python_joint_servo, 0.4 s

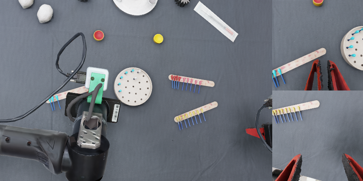R joints 21 111 -31 -23 -76 74, 256 -262 126, 7 19 -98, 15 -97 -18, 49. L joints -9 143 -39 67 93 -90, 357 130 83, 53 -15 -84, -17 -98 7, 13. Camera 300 191 719, 9 -24 -97, -3 -97 24
right.servo_j([0.374, 1.935, -0.545, -0.408, -1.320, 1.300])
right.gripper.move(0.049)
left.servo_j([-0.149, 2.494, -0.686, 1.172, 1.632, -1.569])
left.gripper.move(0.013)

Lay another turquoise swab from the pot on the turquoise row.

right.gripper.move(0.050)
left.servo_j([0.139, 2.596, -0.745, 1.722, 1.566, -1.298])
